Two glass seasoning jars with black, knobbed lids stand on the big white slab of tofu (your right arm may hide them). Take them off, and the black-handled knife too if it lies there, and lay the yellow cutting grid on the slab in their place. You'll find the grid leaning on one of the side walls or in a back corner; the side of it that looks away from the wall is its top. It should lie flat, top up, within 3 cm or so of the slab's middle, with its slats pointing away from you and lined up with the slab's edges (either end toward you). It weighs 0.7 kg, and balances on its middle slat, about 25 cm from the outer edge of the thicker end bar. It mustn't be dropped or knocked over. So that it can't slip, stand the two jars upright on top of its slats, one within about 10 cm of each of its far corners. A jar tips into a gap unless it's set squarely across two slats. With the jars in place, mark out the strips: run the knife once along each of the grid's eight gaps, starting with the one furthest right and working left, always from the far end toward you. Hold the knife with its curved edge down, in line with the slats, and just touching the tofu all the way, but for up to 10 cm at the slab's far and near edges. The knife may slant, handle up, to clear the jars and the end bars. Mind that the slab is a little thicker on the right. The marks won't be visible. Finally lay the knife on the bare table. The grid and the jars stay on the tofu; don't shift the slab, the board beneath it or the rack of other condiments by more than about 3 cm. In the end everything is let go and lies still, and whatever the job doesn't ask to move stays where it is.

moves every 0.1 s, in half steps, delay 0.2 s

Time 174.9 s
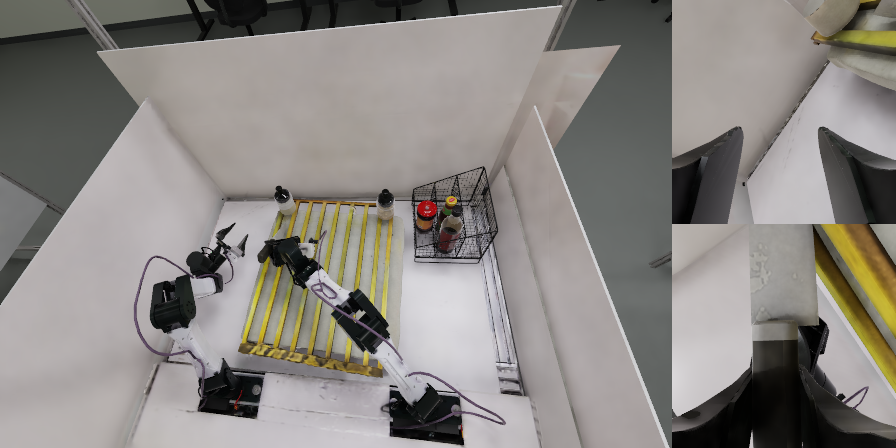C557 R407726373442540571492584446032 L379731398564494577554575462060

R490526395503504490490
R492526392501502490490
R494526392501502490490
R495524390499500490490
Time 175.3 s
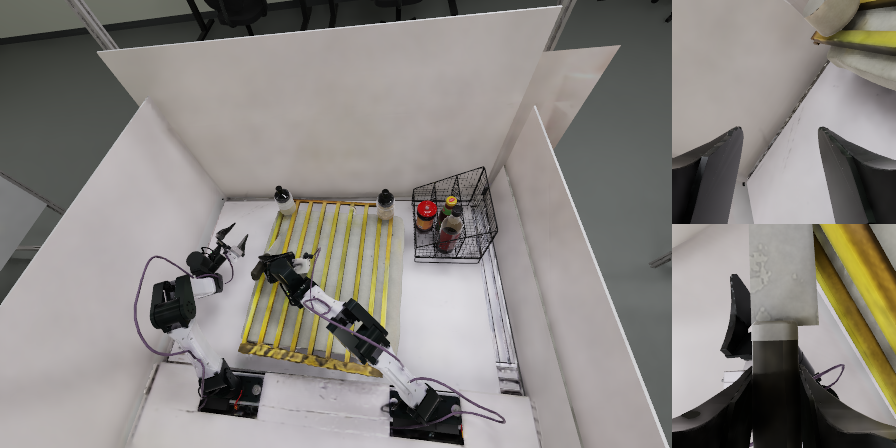C557 R404728359444538574494587451032 L379731398564494577554575462060

R497522388499498492490
R499520390499496492490
R501518389497494492490
R503518389497494492490
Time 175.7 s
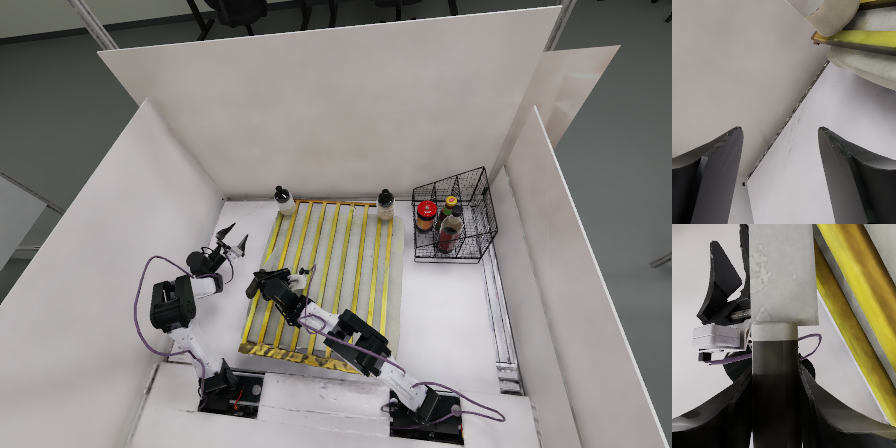C557 R402729345443537574496588453032 L379731398564494577554575462060

R505518391497494492490
R507520391497492490490
R509522391495492488490
R512524392495492486490
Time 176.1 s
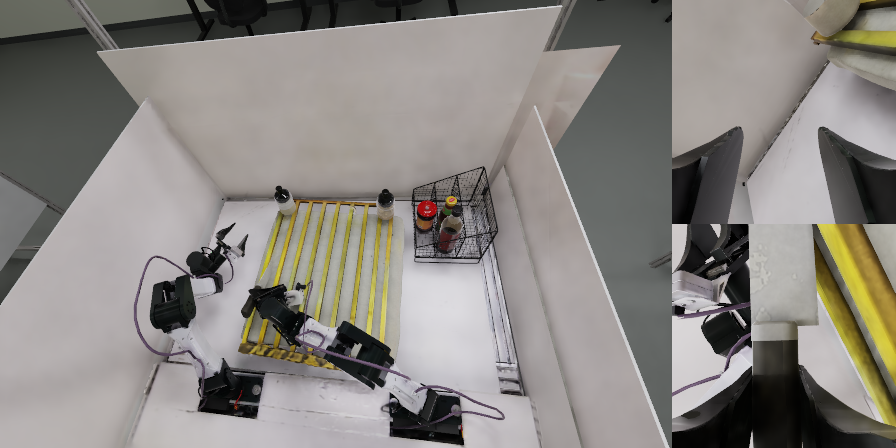C557 R400729330440536571500589454032 L379731398564494577554575462060

R516530392494492484490
R520536392494492480490
R524542397494494477490
R518534398498498484490
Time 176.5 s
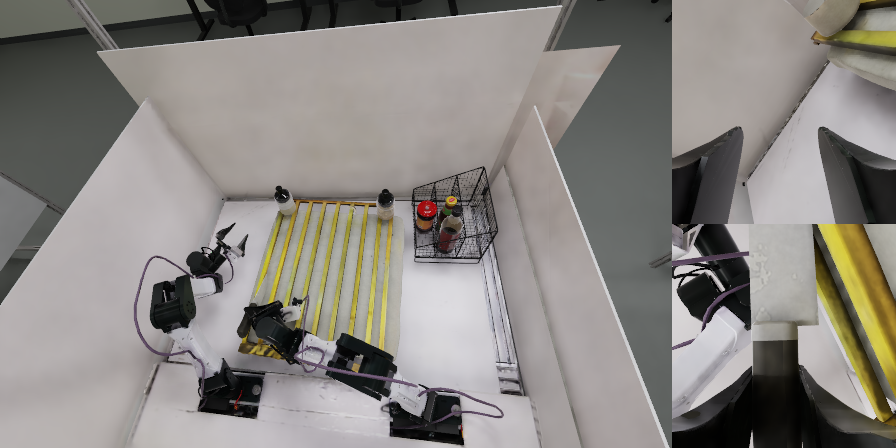C557 R398729315437538568504589455032 L379731398564494577554575462060

R510524399503500490490
R509518407506502495490
R506512419506506497490
R508508435508510499490
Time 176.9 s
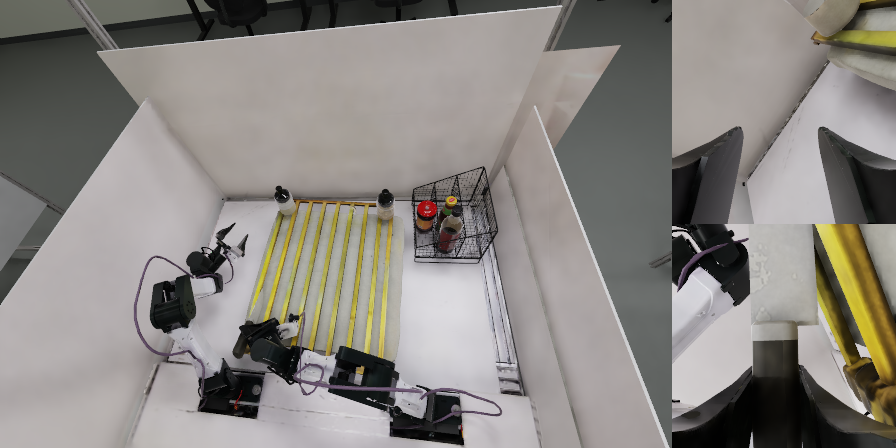C557 R396730301436538567507590456032 L379731398564494577554575462060

R508478461512516503490
R508452483515520507490
R508442495520524504490
R504430498522524504490
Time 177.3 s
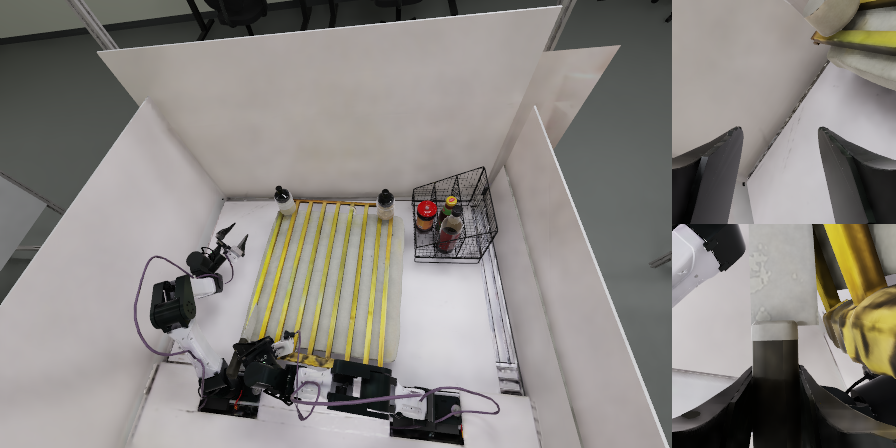C557 R395729291436535568507591459032 L379731398564494577554575462060

R504438498520518504490
R508460497514514501490
R515480505510510497490
R513484507508510497490
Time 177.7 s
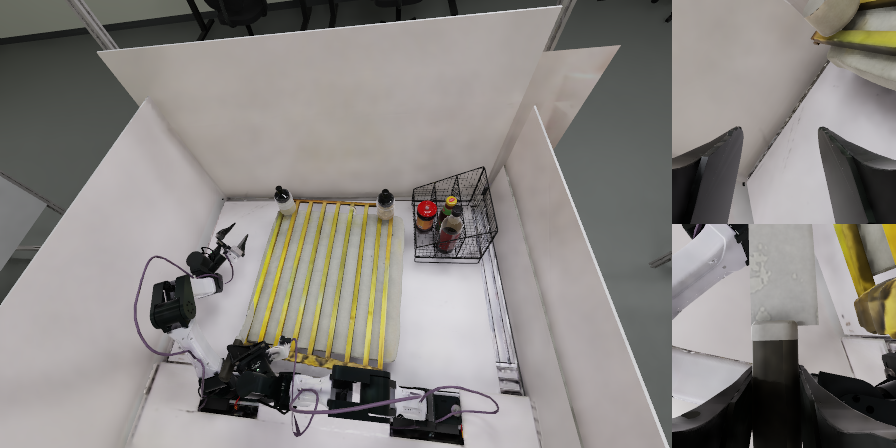C557 R393722290440528575502594466032 L379731398564494577554575462060

R511484505506506497490
R510484503506506499490
R508484501504504500490
R506486499
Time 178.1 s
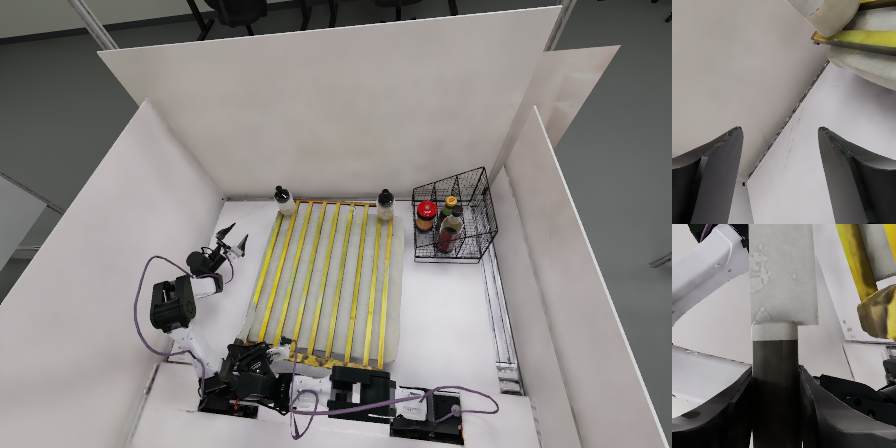C557 R394722291442528577502595467032 L379731398564494577554575462060

R504486496
R504488496
R502490496
R502494500
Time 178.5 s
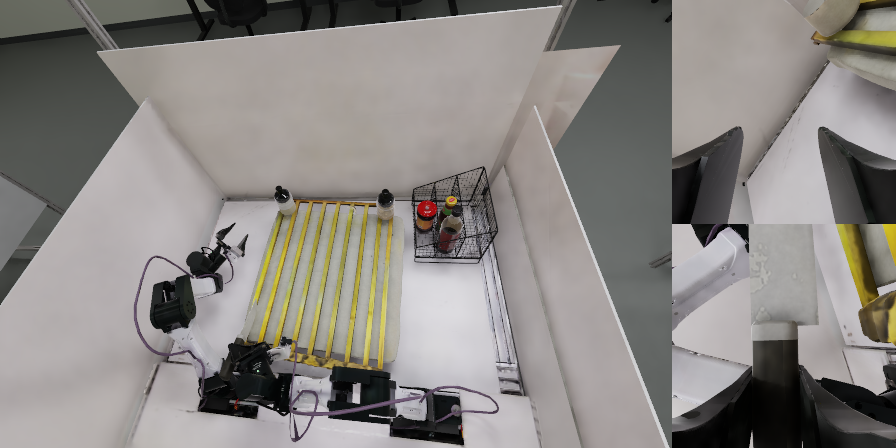C557 R395721291443527578502595469032 L379731398564494577554575462060

hold
R500508500
R500510500
R500508500
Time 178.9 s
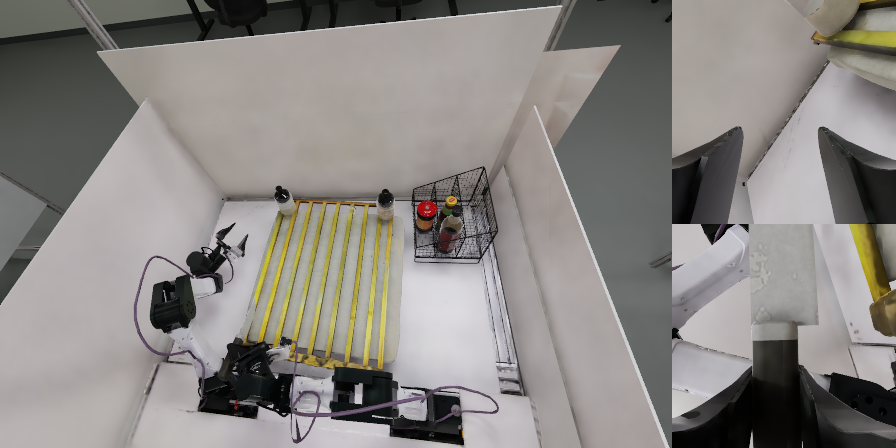C557 R395720290443526578501595469032 L379731398564494577554575462060

R500508500
R500508500
R500508500
R500506500
R500506500
R522522496499492486490
R544540494499486474490
R572536499501482466490
R589522505504482463490
R588506514505484467490
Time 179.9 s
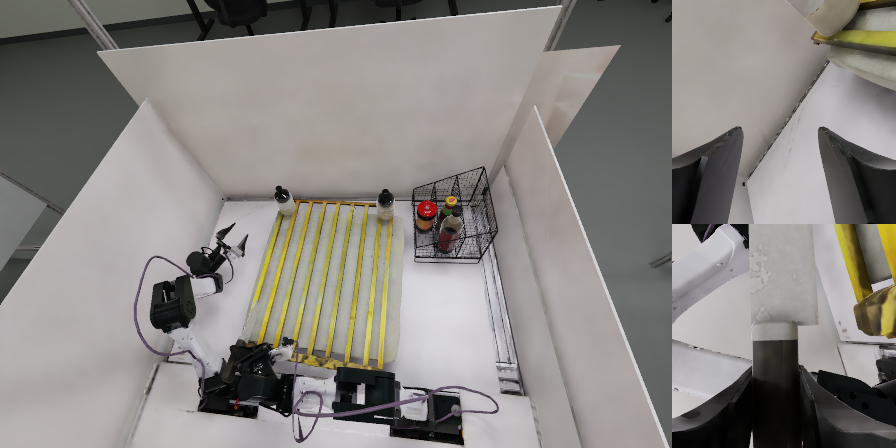C557 R399723289442531575510594469032 L379731398564494577554575462060

R588500516507484469490
R590508511507482469490
R591518507507482469490
R593524507507482467490
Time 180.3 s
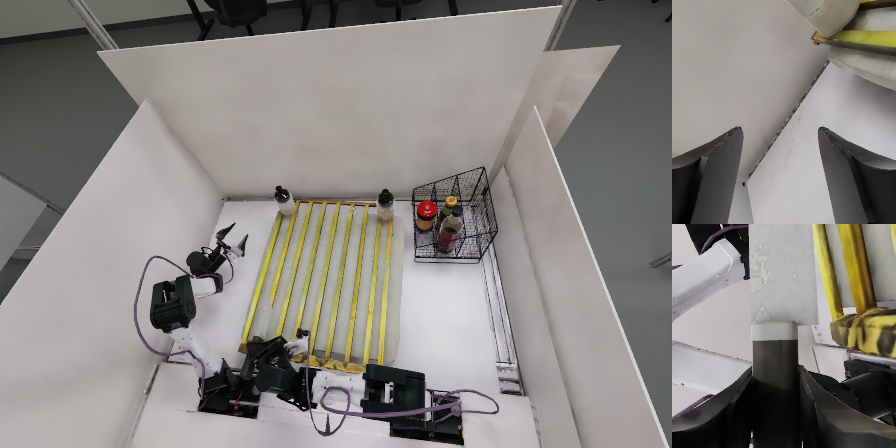C557 R413720292441535573523594473032 L379731398564494577554575462060

R593526507507480467490
R591528505505480467490
R593534505505480467490
R593538503505480465490
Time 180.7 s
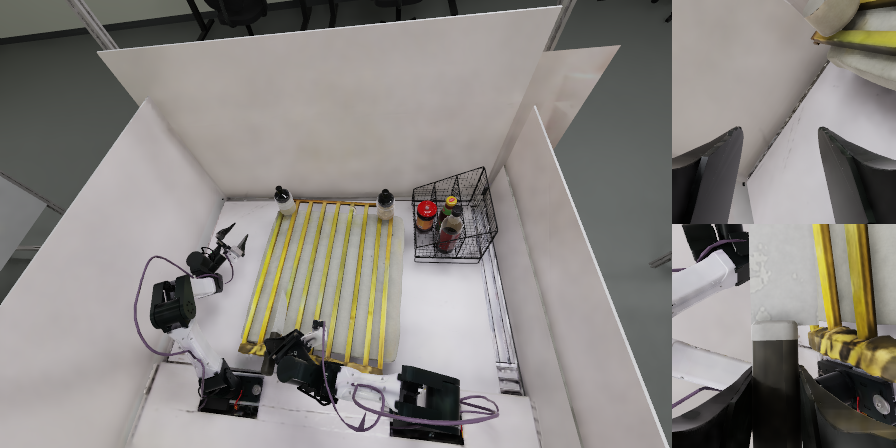C557 R427719294441539570535591478032 L379731398564494577554575462060

R590542499505480465490
R592544499502480464490
R592546499502480464490
R592546499502480464490
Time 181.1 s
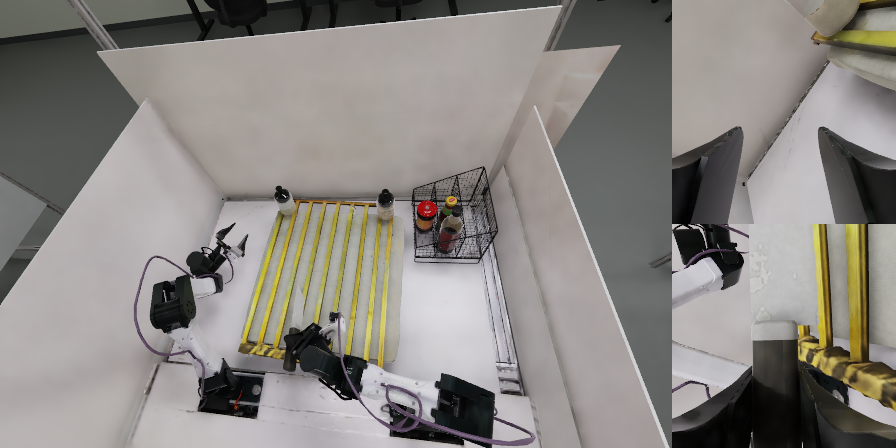C557 R441719296441543568546588484032 L379731398564494577554575462060

R592550497502480462490
R592552495502478462490
R590552495500478462490
R592554493500478462490
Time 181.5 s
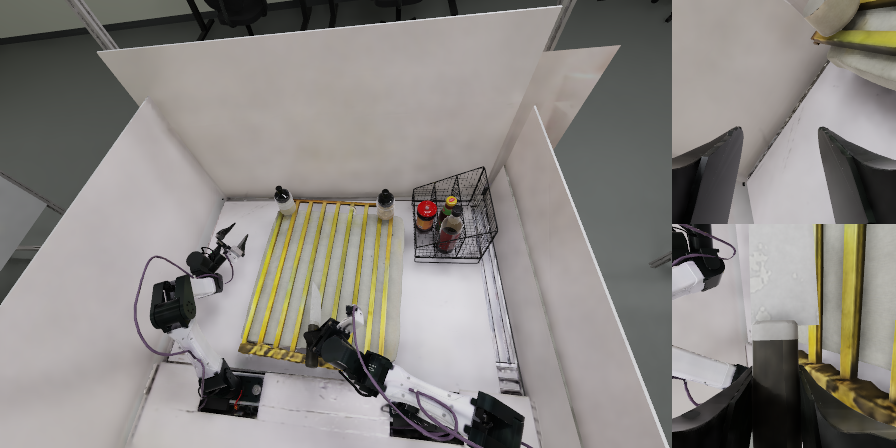C557 R456719298443548567556582490032 L379731398564494577554575462060

R592554493500478462490
R585554490500478464490
R587554489500478464490
R585552488498478464490
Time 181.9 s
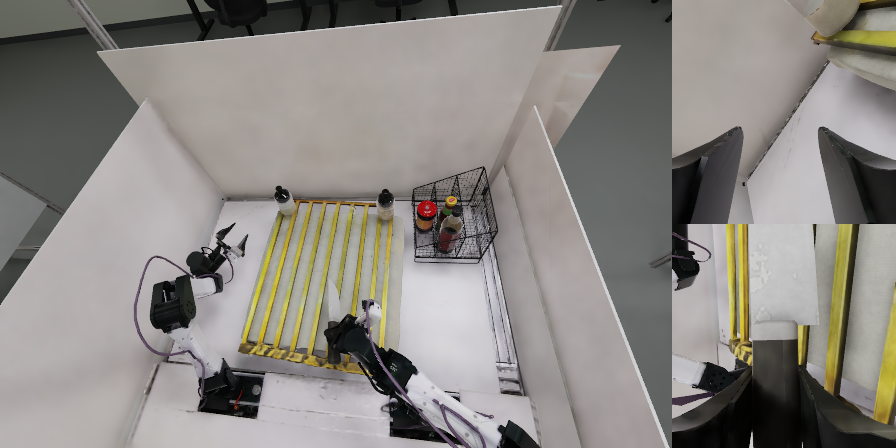C557 R471721300447552567567574495032 L379731398564494577554575462060

R581550488498480464490
R581550488499480466490
R581550488499480466490
R577548488499480468490
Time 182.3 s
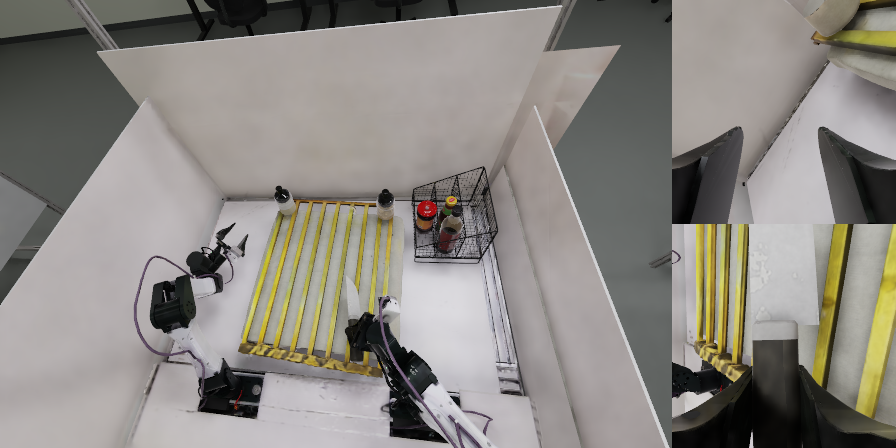C557 R485723301453556568576565500032 L379731398564494577554575462060

R577548488499480468490
R575548487499480468490
R571546489499480470490
R571550489497480470490
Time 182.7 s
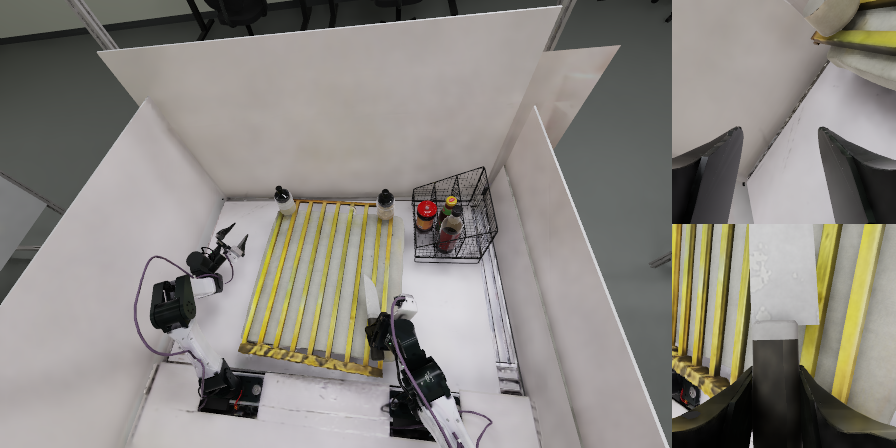C557 R500725302461558571585553503032 L379731398564494577554575462060

R569552489495480472490
R565552490495480474490
R563554490496480476490
R562558492494478477490
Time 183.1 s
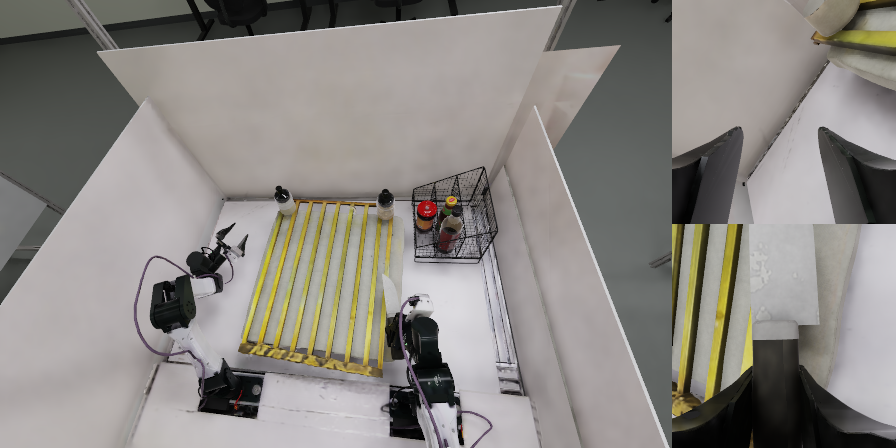C557 R514729303472562573592539502032 L379731398564494577554575462060

R562560494494480478490
R564556500498480478490
R567548506504478478490
R566538514508478477490
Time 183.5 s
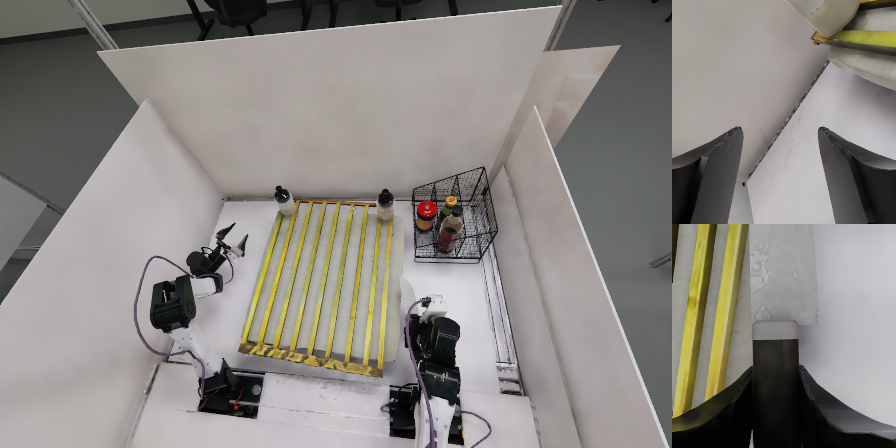C557 R527735303481566572597525502032 L379731398564494577554575462060

R566534520512478475490
R565530526515476472490
R564542516510478475490
R565552506504478478490
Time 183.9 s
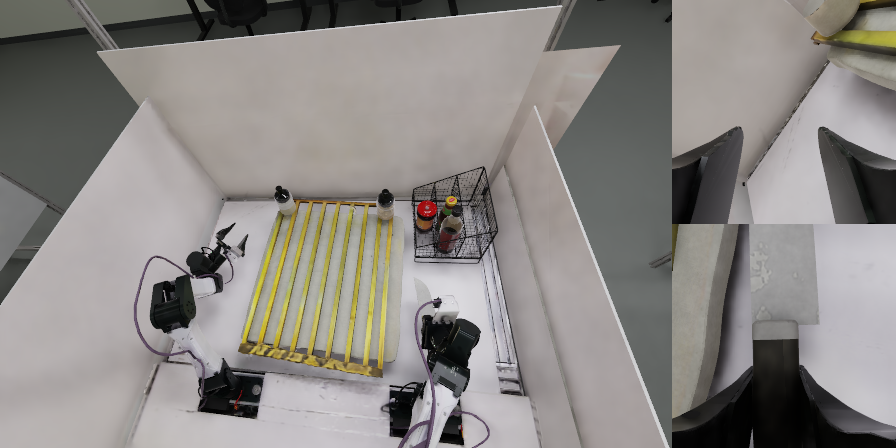C557 R540740304489567573599511505032 L379731398564494577554575462060

R560562496498480480490
R539576490495480488490
R521582490495480492490
R501580492498482500490
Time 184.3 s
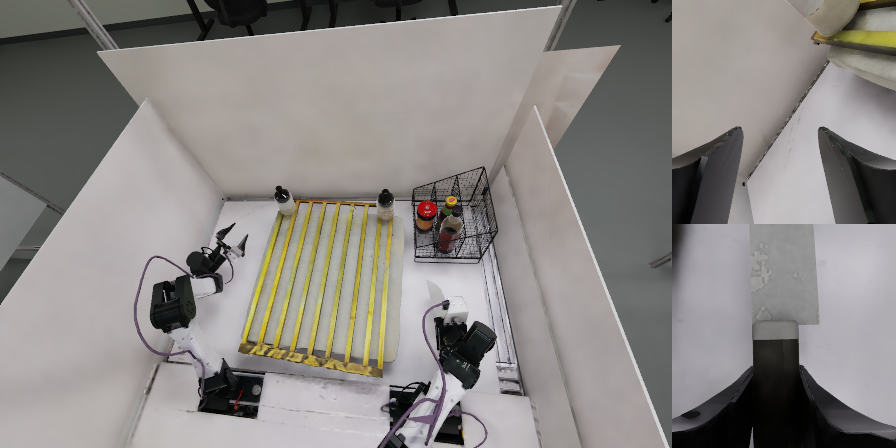C557 R552748303495571570600500508032 L379731398564494577554575462060

R492572497500486504490
R490550501502490504490
R488536505505492506490
R489520507507494505490
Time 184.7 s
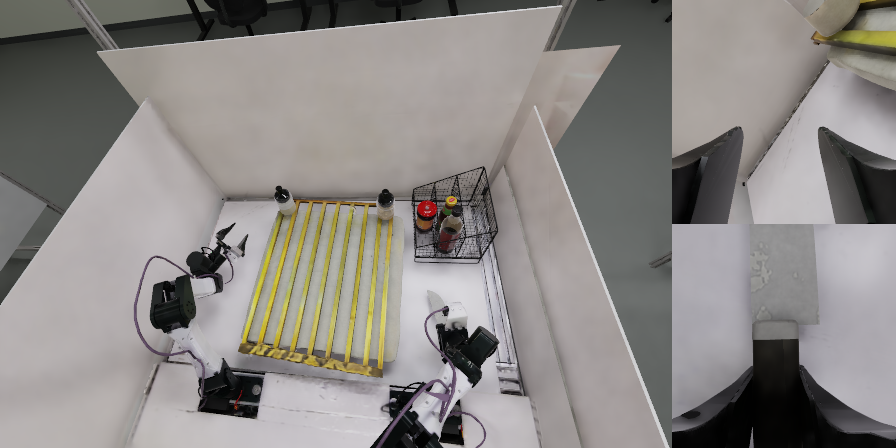C557 R553759300493574566599498513032 L379731398564494577554575462060

R486516505505494508490
R482516502503496510490
R480516500501496512490
R480516498501496512490
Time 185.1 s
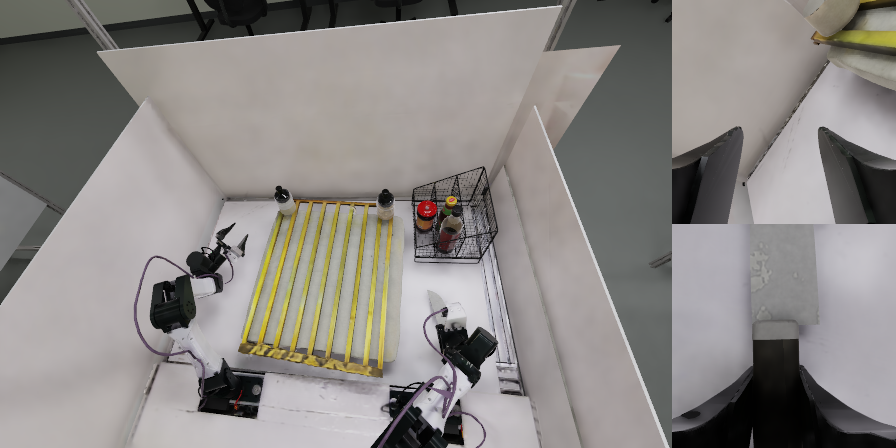C557 R554759301494573568599495513032 L379731398564494577554575462060

R480516498501496512490
R480514498501496512529
R484508500501496508529
R492500503503498506528
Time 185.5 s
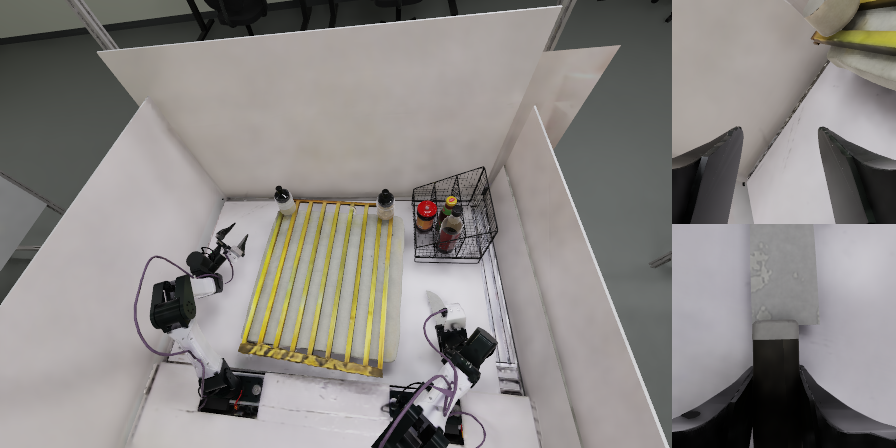C557 R552761301491573567599498514032 L379731398564494577554575462060

R496502498
R498504496
R499504494
R500504496
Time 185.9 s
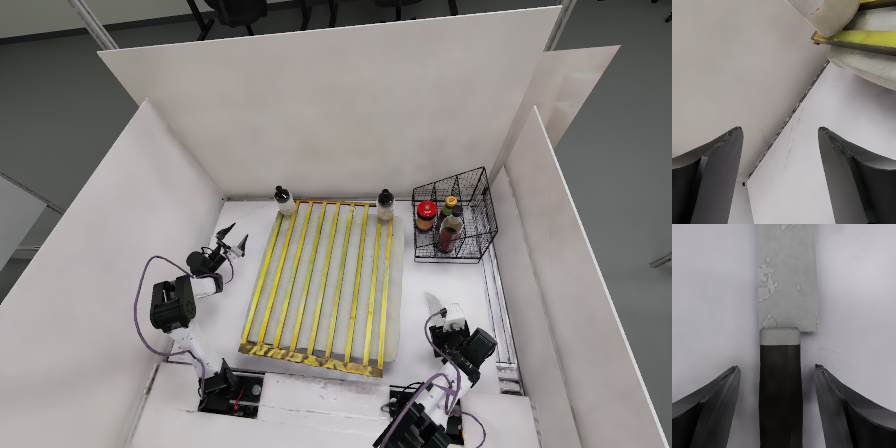C557 R551761302489571569599500516060 L379731398564494577554575462060

R495484492496500502500
R491464489494500505500
R495428494496500500500
R509394505
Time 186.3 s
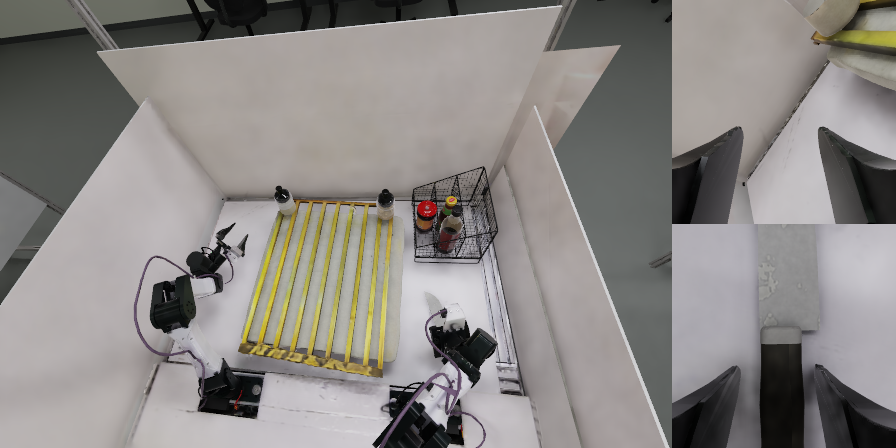C557 R550761300488573568599502515060 L379731398564494577554575462060

R511410507
R502448500
R493486489494500503500
R493494491
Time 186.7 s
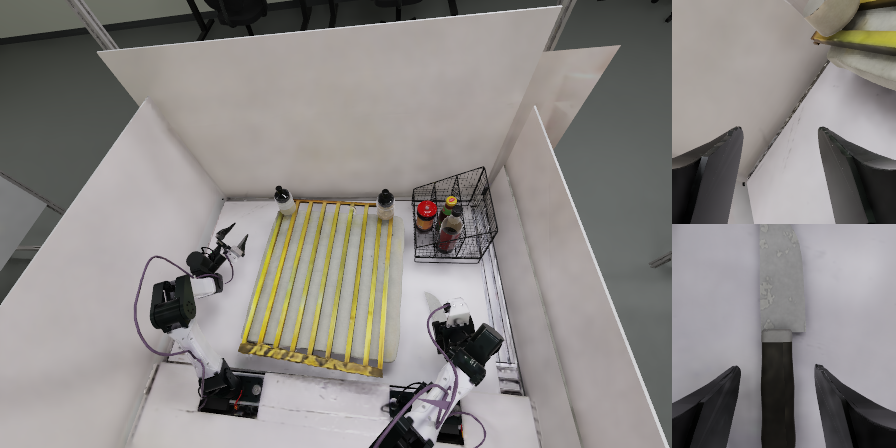C557 R552748302490571570599499516060 L379731398564494577554575462060

R500490496
R502488500
R504488500
R506488503
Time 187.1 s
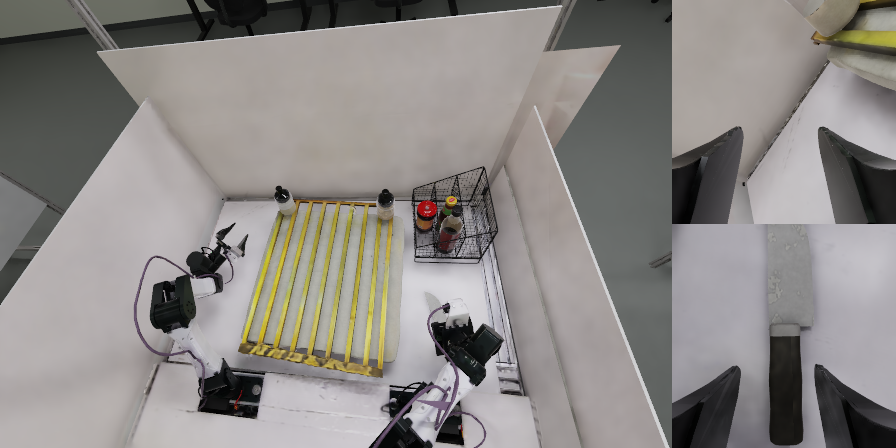C557 R551749301488573568599502516060 L379731398564494577554575462060

R508490503
R506492503
R504498502
hold
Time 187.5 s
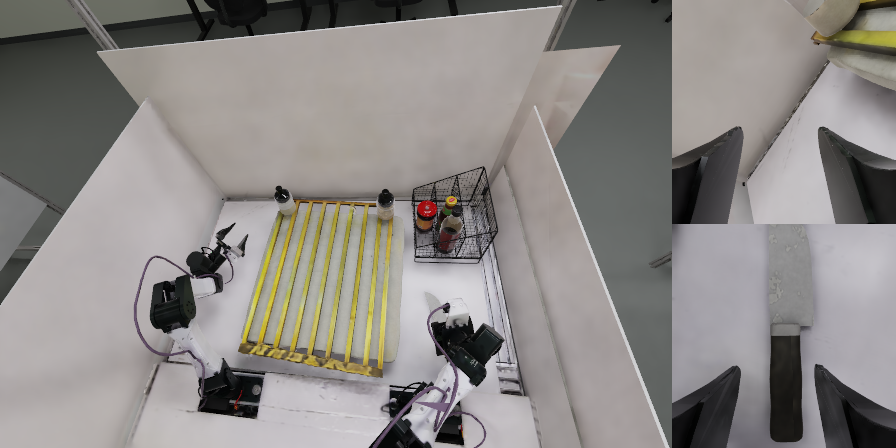C557 R551747301488572568599501516060 L379731398564494577554575462060

hold
hold
hold
hold
